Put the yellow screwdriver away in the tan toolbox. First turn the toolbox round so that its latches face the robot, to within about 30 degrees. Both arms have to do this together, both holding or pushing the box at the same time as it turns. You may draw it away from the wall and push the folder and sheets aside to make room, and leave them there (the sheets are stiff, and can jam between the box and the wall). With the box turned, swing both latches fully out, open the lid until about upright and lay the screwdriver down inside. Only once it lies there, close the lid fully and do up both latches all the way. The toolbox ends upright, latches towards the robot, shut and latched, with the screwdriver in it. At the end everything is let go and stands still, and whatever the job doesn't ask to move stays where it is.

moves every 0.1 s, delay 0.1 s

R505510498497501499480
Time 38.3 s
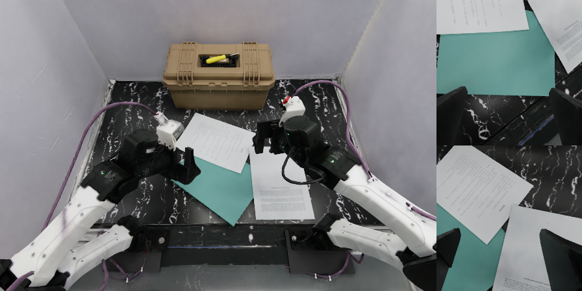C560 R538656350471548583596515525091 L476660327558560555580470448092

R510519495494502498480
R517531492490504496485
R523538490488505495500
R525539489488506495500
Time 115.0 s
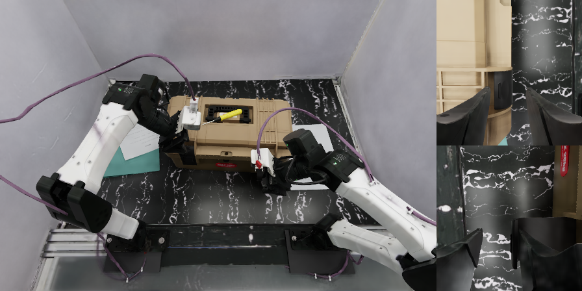C560 R532673315429571505506499600041 L476655339569572495494498400040

R502502499 L500514502
R502502499 L500512503
R502502499 L500510503
R502502499 L500512502
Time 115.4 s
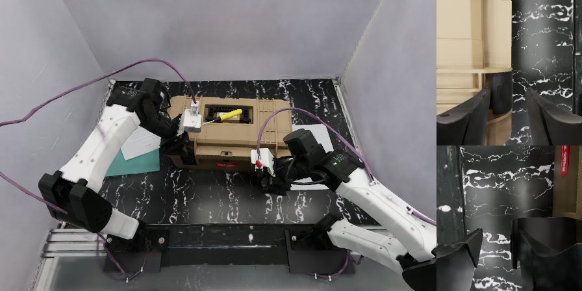C560 R532673315429571505506499600041 L476658339569572494494497400040

R502502499 L500512502
R502502499 L500514502
R502502499 L500512502
R502502499 L500510502
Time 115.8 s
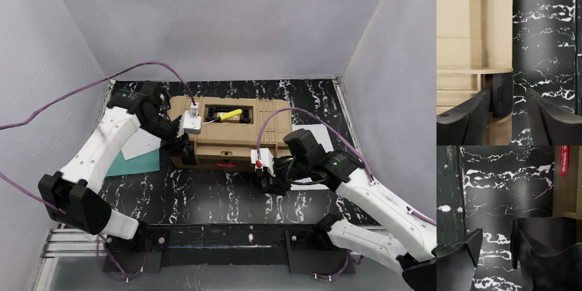C560 R532673315429571505506499600041 L476660339570571494495498400040

R502502499 L500508502
R502502499 L500506502
R502502499 L500506502
R502502499 L500506502
R502502499 L499506502
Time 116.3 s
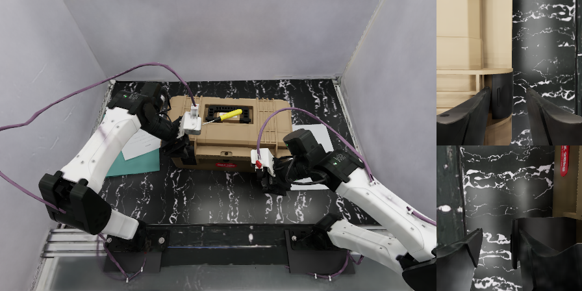C560 R532673315429571505506499600041 L476661339570571494495497400040

R502502499 L499506503
R502502499 L499505503
R502502499 L499504503
R502502499 L498504504
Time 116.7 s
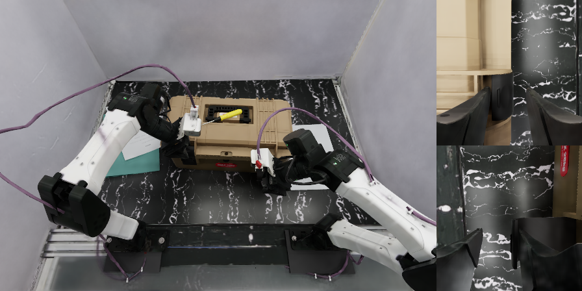C560 R532673315429571505506499600041 L477662339571571495494498400040

R502502499 L498503504
R502502499 L498503504
R502502499 L498502498
R502502499 L498501493
R502502499 L497501483
R502502499 L497501474
R502502499 L497503464
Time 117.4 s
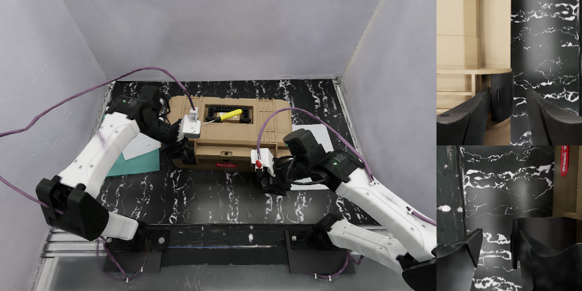C560 R532673315429571505506499600041 L476663338571571497495501400040

R502502499 L497505456496500501500
R502502499 L497510454494500501500
R502502499 L497514457492499502500
R502502499 L498510469493499502500
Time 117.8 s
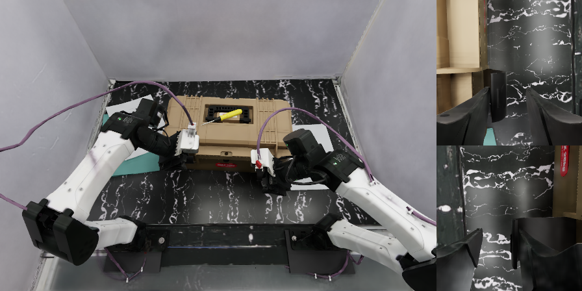C560 R532673315429571505506499600041 L475665329571571498494504400040

R502502499 L499509476495499501500
R502502499 L499508480496499501500
R502502499 L499509479496499501500
R502502499 L499504482496499501500
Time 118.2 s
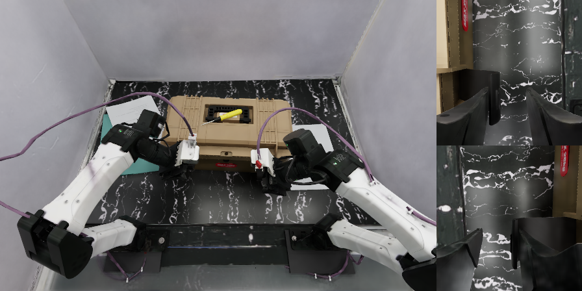C560 R532673315429571505506499600041 L475669323570571497494502400040

R502502499 L499503484496499501500
R502502499 L499504483494499501500
R502502499 L499506481494500501500
R502502499 L499506481494500501500
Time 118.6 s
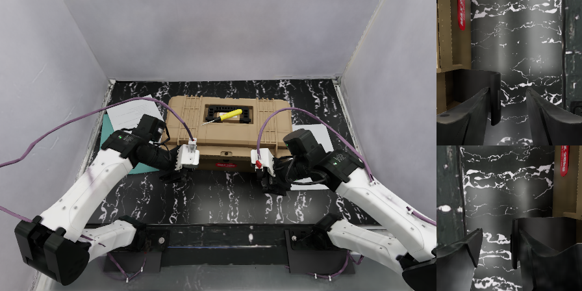C560 R532673315429571505506499600041 L475671322570571499494504400040

R502502499 L499506483494500501500
R502502499 L499506485494500501500
R502502499 L499504486494500501500
R502502499 L499502486494500501500
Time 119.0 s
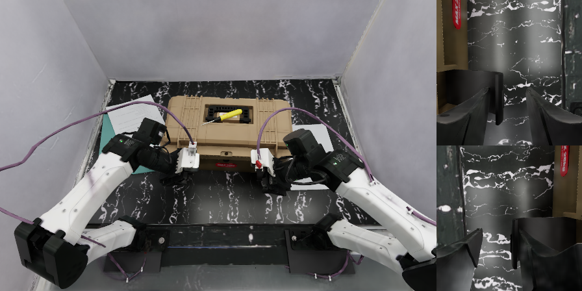C560 R532673315429571505506499600041 L475673321570571499494504400040

R502502499 L499500487494500501500
R502502499 L499499487494500500500
R502502499 L499499487494500500500
R502502499 L499500487494500501500
R502502499 L499500487494500501500
R502502499 L499500488495500500500
R502502499 L500499490496500500500
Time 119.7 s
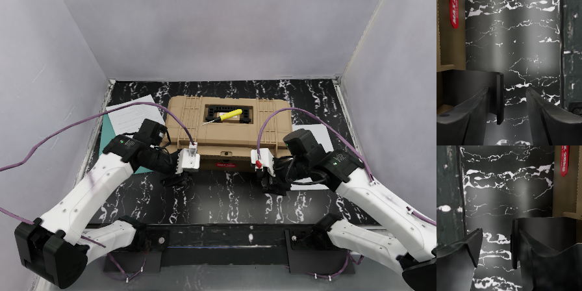C560 R532673315429571505506499600041 L475673321570572498495503400040

R502502499 L500500492496500500500
R502502499 L500500494497500500500
R502502499 L500501496
R502502499 L500501496
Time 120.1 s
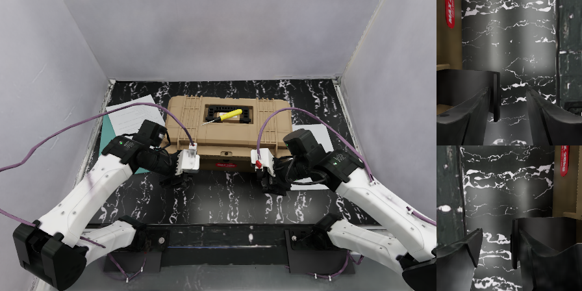C560 R532673315429571505506499600041 L475673319570572498495502400040

R503501502 L500499501
R503500506 L501498506
R503490511 L501480511
R502481515 L501462516
R502464515 L502442520
R500448514502498502500 L502430523505500498500
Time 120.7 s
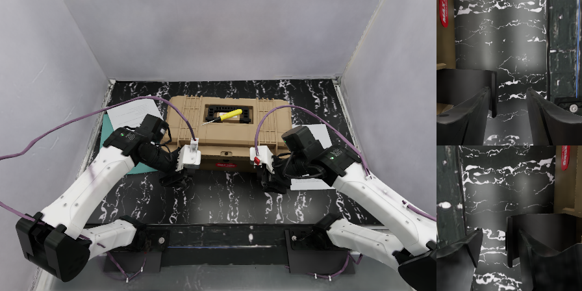C560 R534674317433574501507505600041 L475668319568573492495494400040

R497434514506497505500 L507434531506498498500
R496430513507497506500 L512443537505495500500
R497442514505497507500 L518466544504492501500
R499452515503497509500 L522483549504489502500
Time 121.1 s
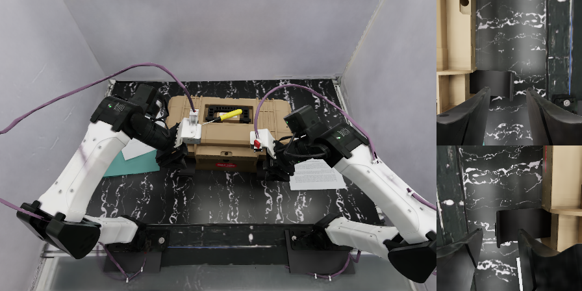C560 R534660321434575503508504600041 L478648326570572494497494400040

R499458517503497510500 L524495549505488503500
R497464522504496513500 L526497557508486504500
R495468527506495516500 L528495565512485503500
R495472531506495518500 L528494567514485502500
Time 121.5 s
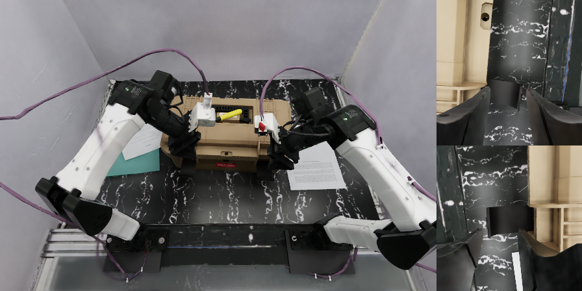C560 R535653327432574502510506599041 L485648333566574493506486401040

R494476534507495520500 L529494569515484501500
R492476536509495521500 L530493569515484501500
R491476536511494522500 L530492569515484501500
R490475538513495522500 L530492568515485501500
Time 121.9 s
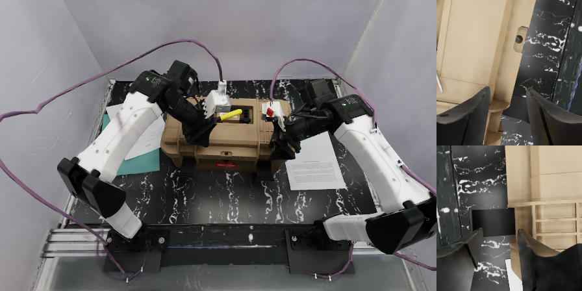C560 R537654335425567500511512599041 L493650345563578500518486403040

R490476537513495521500 L527492564515486500500
R491476534513495519500 L523491559515487500500
R492476530513495518500 L519490554515488500500
R493476527513496515500 L516488549515490499500
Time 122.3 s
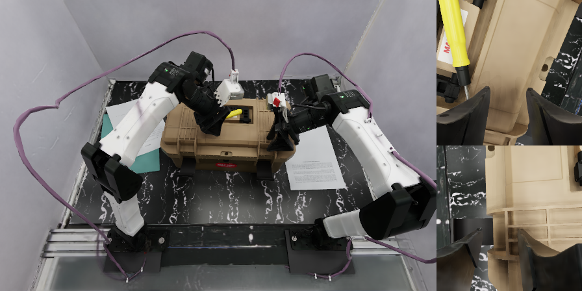C560 R536654343418557500509513599041 L500652355559580507529487405040

R494477525513496513500 L514489545515492499500
R495477523513497512500 L512489541514493499500
R496477522512497511500 L511489539514494499500
R497478522512498510500 L510490537514494499500
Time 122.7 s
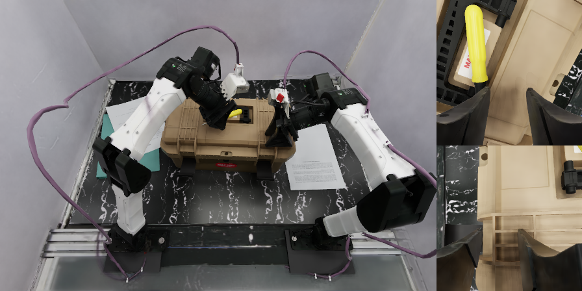C560 R535654346414551500508512599041 L504652360558581512534489407040

R497478521512498510500 L508491535513494499500
R497479521512498509500 L508491534513495499500
R498479520512498509500 L508490534513495499500
R498479518512498508500 L506490531513496499500
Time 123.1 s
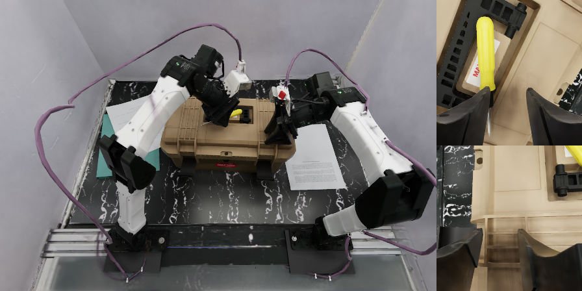C560 R535654349412548500507512599041 L506652364557581514537490408040

R498479516512499507500 L505491528512497499500
R498479515512499506500 L503490526512497499500
R498479514511499506500 L503490526512497499500
R499480513511499506500 L503490526513498499500
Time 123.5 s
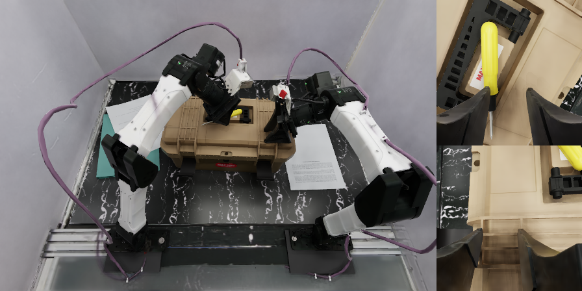C560 R535654350412547501507511599041 L506652364557581515538490408040

R499480511510499505500 L504491524512498499500
R498483508508498505500 L504492521510499498500
R497489503505498503500 L504493517508500498500
R498495500502499502500 L504495512506500498500
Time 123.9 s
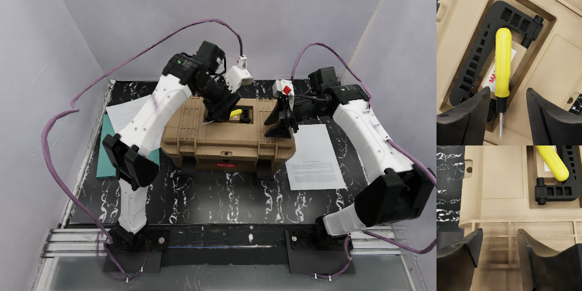C560 R535650353410543504506503600041 L506651368556580521541496409040

L502497507504501499500
L500498503
R500501498
R501502498
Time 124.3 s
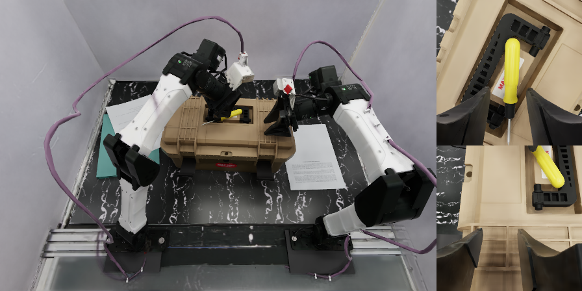C560 R534649354409542504505501600041 L507650371557578525540500408040

R501502498
R501502498
R501502498 L500501498
R501502498 L500500498
R501502498 L500500498
R501502498 L499500498
R500502498
R500501498 L500500498
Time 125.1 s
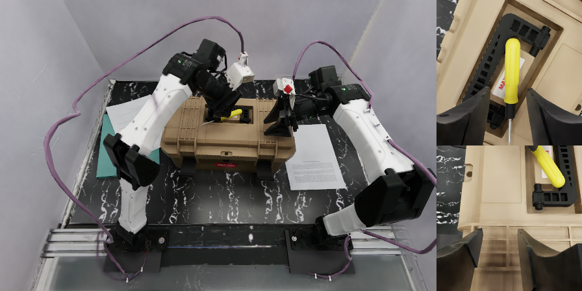C560 R534649353409542504505501600041 L507650371557578525540500408040

L500500498
L500500498
hold
hold
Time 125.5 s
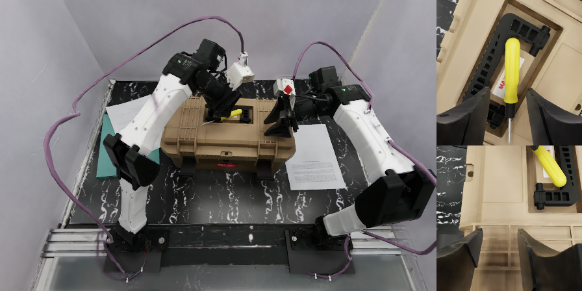C560 R534649353409542504505502600041 L507649371557578525540500408040

hold
hold
hold
L500506499
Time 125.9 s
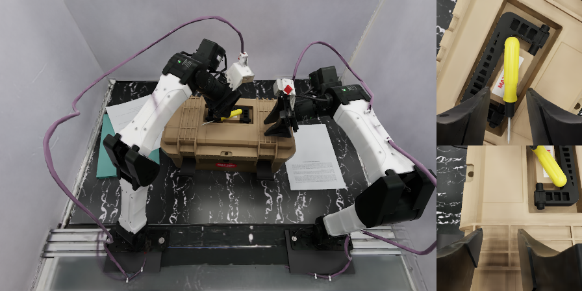C560 R534649353409542504506502600041 L507649371557579525540500408040

L500511498499501498500
L500514497
L500509497501501497500
L502495500505501495500
L501497500505501496500
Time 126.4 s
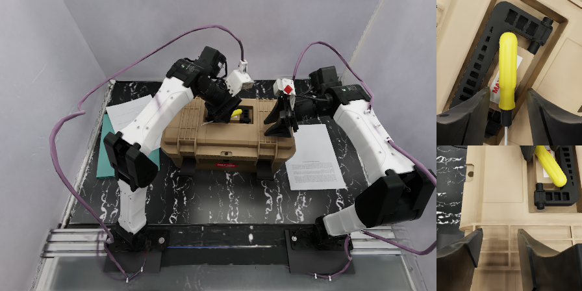C560 R534649353409542504506502600041 L507656369556580521539496408040

L502500499504502497500
L501503498503502497500
L501504499502502498500
L500504499
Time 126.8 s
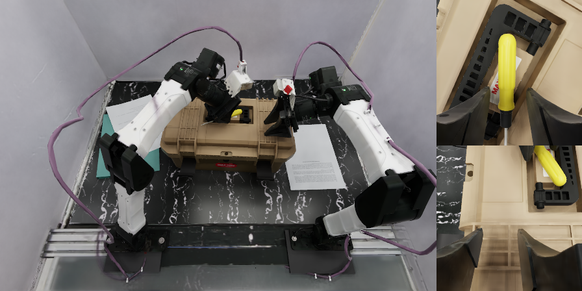C560 R535649353409542504506502600041 L507656369558578522539498408040

L500504499
L499504499501501500460
L499504498501501500460
L498504499501501500474
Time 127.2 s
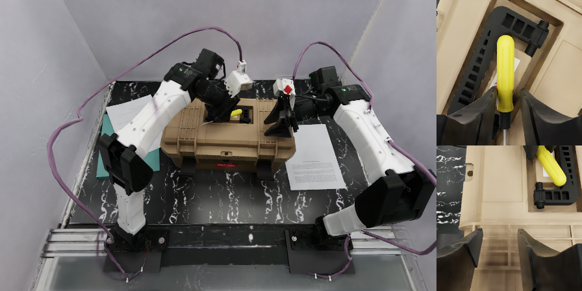C560 R535649353409542504506502600041 L508656369560577522538498407022

L498503498500500500482
L498503498499500501482
L499503497499500501482
L498503497
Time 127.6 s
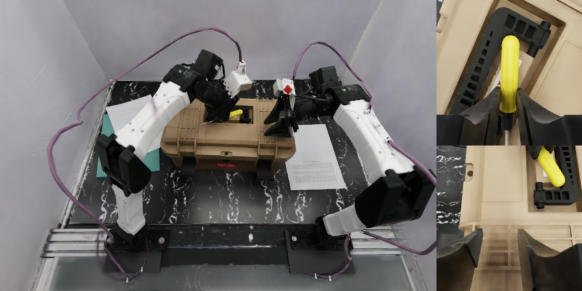C560 R535649353409542504506502600041 L507656370560576524537499407018

L498503498
L498503498
L498503498
L498503498
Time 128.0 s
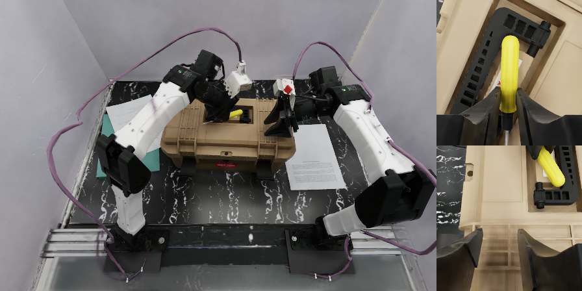C560 R535649353409542504506502600041 L507656370560576524537499407018

L498503498
L498503498
L498503498
L498503498
L498503498
L499503498
L498503498
L498503498
R500500500500499500540 L498491498500500502490
R500500501500500500540 L498479498502500502490
R500500500500500500540 L495472489510501504490
R500500500499500500513 L493468481519502504490
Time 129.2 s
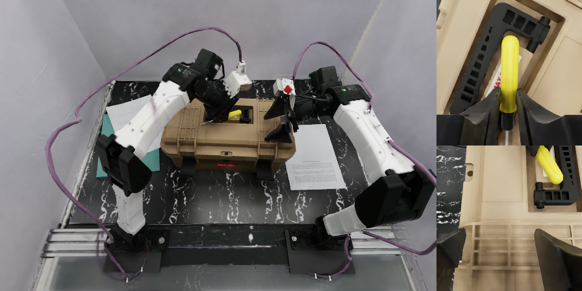C560 R535649353409542504506502600081 L506655369558578523537499407018

R500500500500500500509 L493472475528504504490
L492471468533505503490
L493473470535506502490
L497475482538505500490
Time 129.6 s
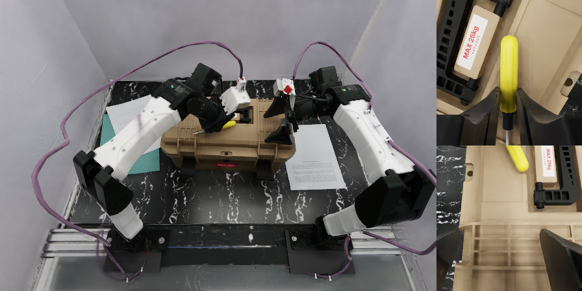C560 R535649353409542504506502600091 L500654355552580531532515406018

L500474490540504499490
L501473491540504499490
L500474488539503499490
L498474486539503499490
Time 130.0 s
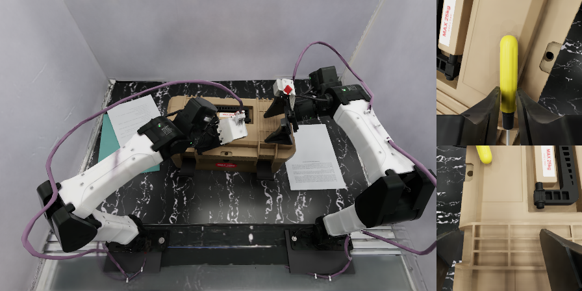C560 R535649353409542504506502600091 L496655344550572548522543412018

R491501501 L498474486538502499490
R481503501499499499500 L500468488539502497490
R468505502500500497500 L504462496538501493490
R459507504500500496500 L506461501535500491490
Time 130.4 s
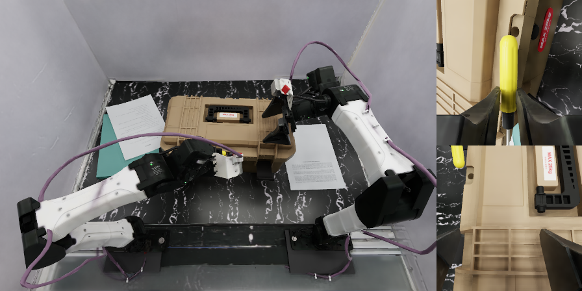C560 R532649353410542503505502600091 L492660333549564560507565425018

R456509507500502496500 L507462504532499490490
R456509511500504496500 L509464506531499490490
R458512514500505496500 L510466505530499490490
R462513514500505496500 L510466505528499489490
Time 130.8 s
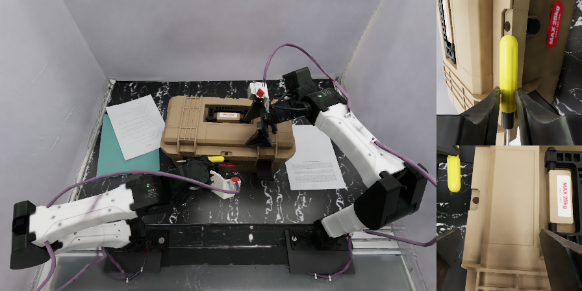C560 R518651351411546499501503600091 L491661330550551570499581441018

R473509514501505497500 L510462506523498487490
R481509514502505498500 L510463505524499487490
R487510513502505498500 L510464504525500487490
R489513511502504498500 L509468502524500488490
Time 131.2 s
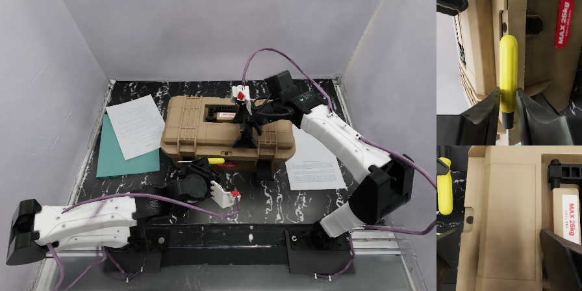C560 R510655352413550500503504600091 L491663329551540576494590456018

R491514509502503498500 L509468501524501488490
R494514508502502499500 L509464501524500486490
R496512508 L508463500522500485490
R496510507 L507463499521500485490
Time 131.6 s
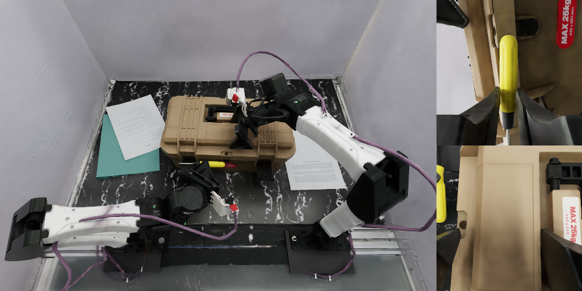C560 R508658353414551502504504600091 L491667328553530579487595473018

R496509506501501499500 L507463499520500485490
R496508505 L507466499519500486490
R496508505 L506468499517500487490
R497508504 L506466499515500486490
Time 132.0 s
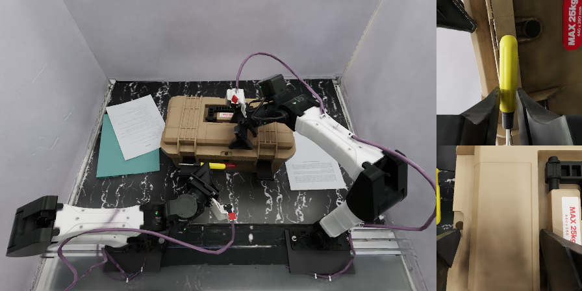C560 R507659353414551502504503600091 L492668328556519581484598487018

R497508504500502499460 L505464499512499484490
R498508504500502499460 L505464500509499484490
R498508504500501499460 L504465500506499484490
R498508501500500499460 L503467500505499485490
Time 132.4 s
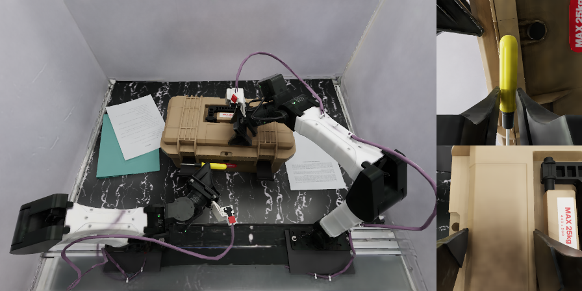C560 R507659354414551504505502600071 L493667327557513581484599495018

R498508500500500499460 L503470500504499485490
R498508501500500499460 L502471500504498486490
R498508501 L502473500503499486490
R498508500 L502476500502499488490
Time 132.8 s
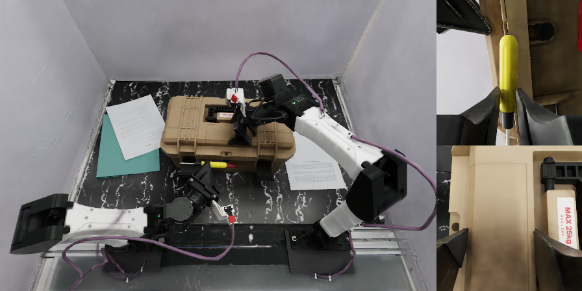C560 R507659354414551504505502600071 L493665327557509581487599497018

R498508500 L503480500502499490490
R498508500 L503483500501500492490
R498508501 L503486500501500493490
R498508501 L502492500501500496490
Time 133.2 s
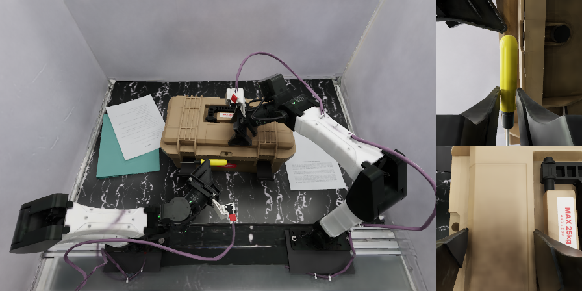C560 R507659354414551504505502600071 L493661327557504582495600499018

R498508500 L501498500
R498508500
R498508500 L501503500
R498508501 L501504500
